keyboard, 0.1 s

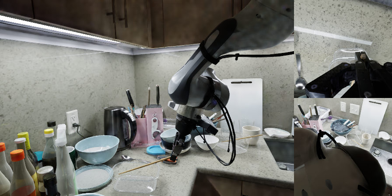R 85 327 645, -32 95 4, -17 -2 -99, 5. Camera 448, -1 15 99, 100 5 0

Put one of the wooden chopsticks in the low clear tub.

> f5 x5
